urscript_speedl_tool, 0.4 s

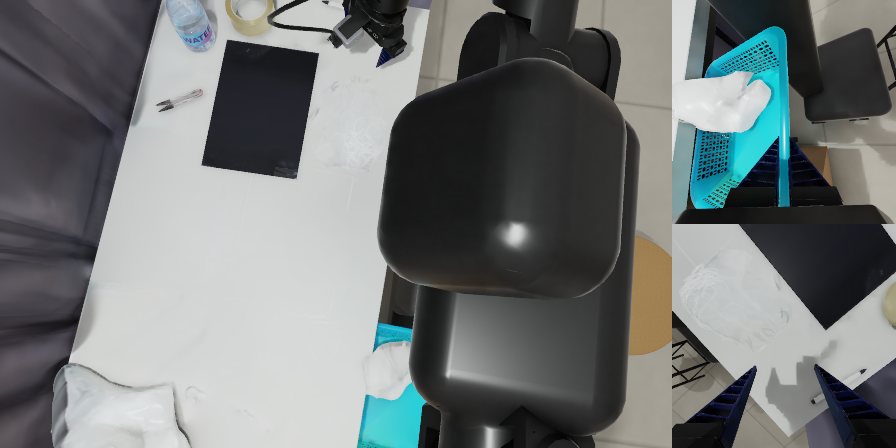R 58 977 520, -22 96 -20, -66 0 75, 84. L 218 1118 -229, -24 75 61, 89 43 -17, 12. Camera 1059, 0 99 16, 100 0 0

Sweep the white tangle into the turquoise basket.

speedl(in_tool([-0.036, 0.003, 0.049, -0.04, -0.10, 0.09]), a=5) # right
rq_move(49) # right
speedl(in_tool([0.000, 0.000, 0.000, 0.00, 0.00, 0.00]), a=5) # left
rq_move(255) # left
